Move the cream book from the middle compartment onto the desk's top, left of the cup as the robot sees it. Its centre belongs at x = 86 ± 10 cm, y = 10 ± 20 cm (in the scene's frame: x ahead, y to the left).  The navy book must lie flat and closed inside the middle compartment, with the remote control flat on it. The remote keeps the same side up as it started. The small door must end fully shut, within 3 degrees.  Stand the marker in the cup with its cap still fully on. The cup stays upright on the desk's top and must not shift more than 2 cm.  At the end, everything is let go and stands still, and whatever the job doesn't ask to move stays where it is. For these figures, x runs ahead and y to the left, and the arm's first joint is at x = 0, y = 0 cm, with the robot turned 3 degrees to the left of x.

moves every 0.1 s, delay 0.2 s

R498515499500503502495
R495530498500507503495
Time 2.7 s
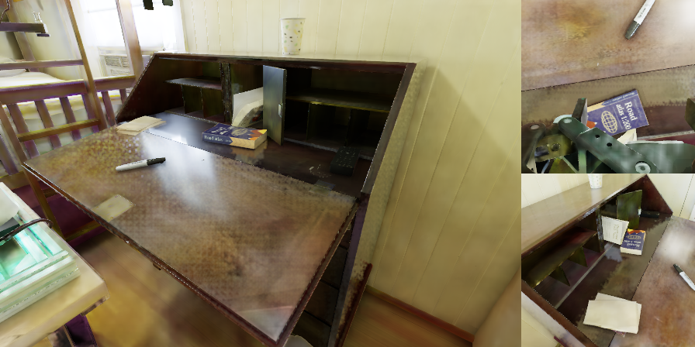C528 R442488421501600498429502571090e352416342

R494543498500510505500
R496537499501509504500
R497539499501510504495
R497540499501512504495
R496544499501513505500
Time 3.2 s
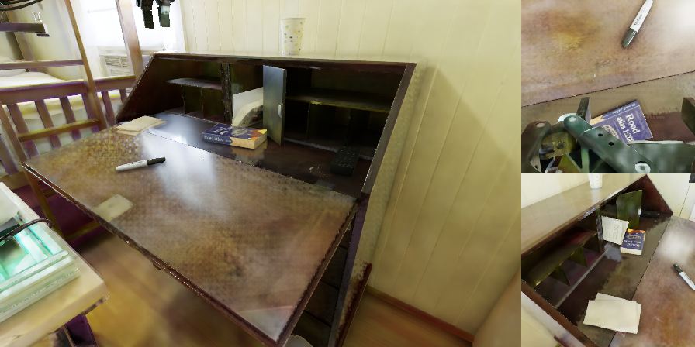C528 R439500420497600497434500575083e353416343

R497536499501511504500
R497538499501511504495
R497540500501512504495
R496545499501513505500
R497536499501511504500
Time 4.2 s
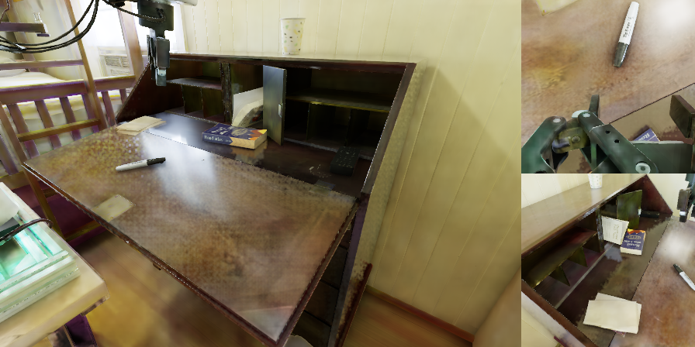C528 R435530419485599499454494589068e360416350

R498540499500512504495
R497543499500513504500
R498537498500511504500
R499534498500510504495
R500529499500510503495
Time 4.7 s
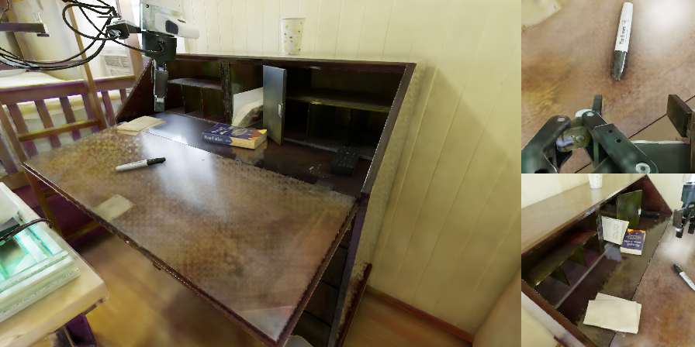C528 R432543418480598501464492593063e365416355

R501525499500509502500
R501522499500508502500
R501519499500507502500
R501516500500506501500
R501513500500506501500
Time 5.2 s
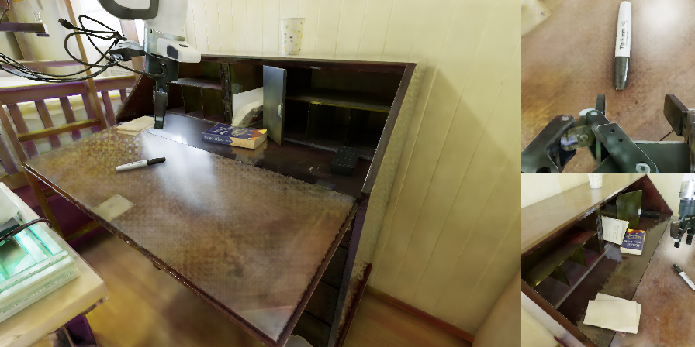C528 R431553418476597502472491595058e370417360

R501512500500506501500
R501511500501505501500
R502512499501505501500
R502509499500504500500
R503507499500503500500
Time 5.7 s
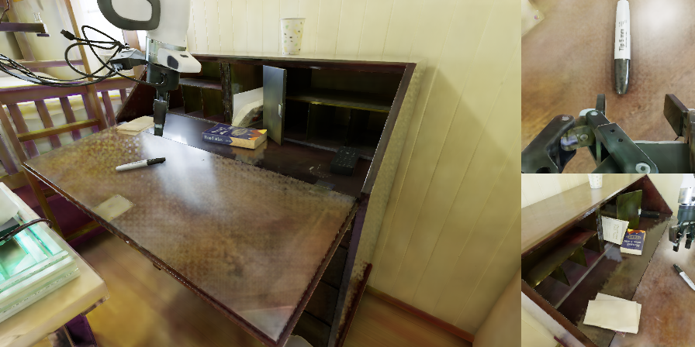C528 R430557418474597503476491597058e372418362

R503504499
R503502500
R503502500
R503501500
R502502500
R502501499
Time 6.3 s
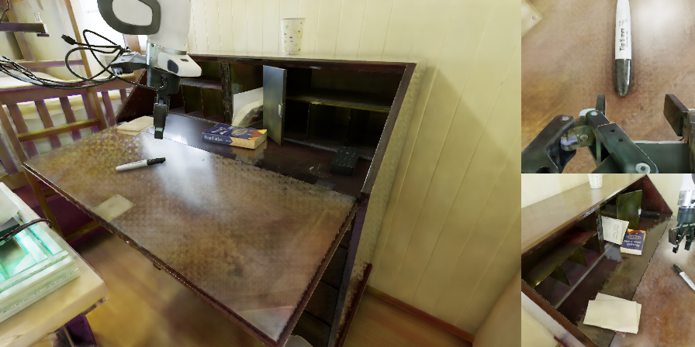C528 R430559418474597503477491597058e373418363

hold
hold
hold
hold
hold
